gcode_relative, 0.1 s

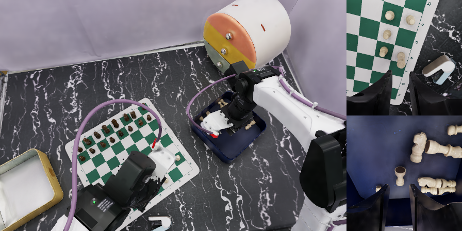R 385 -244 53, -10 19 -98, 90 44 0, 29. L 219 65 108, 28 -35 -89, -76 -65 2, 24. Camera 144 2 754, 39 -7 -92, -18 -98 0

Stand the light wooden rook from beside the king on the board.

T1 G91 G1 X-0.2 Y-0.4 Z-0.2 A0.0 B0.0 C-0.2 S30.3
T2 G91 G1 X0.0 Y0.0 Z0.0 A0.0 B0.0 C0.0 S26.4
